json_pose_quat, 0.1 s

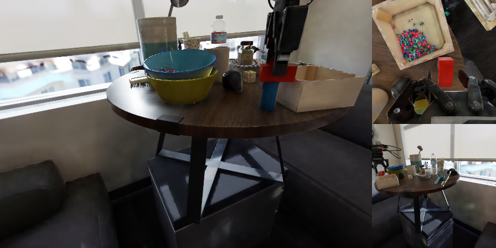R 410 148 84, -1 -1 -100, -69 72 0, 64. Camera 213 494 162, 73 -49 -47, -58 -82 -5
{"arm": {"position": [0.410, 0.148, 0.084], "rotation": [0.007, 0.372, -0.928, 0.001], "gripper": 0.064}}

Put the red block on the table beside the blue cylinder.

{"arm": {"position": [0.407, 0.146, 0.077], "rotation": [0.003, 0.371, -0.929, 0.002]}}
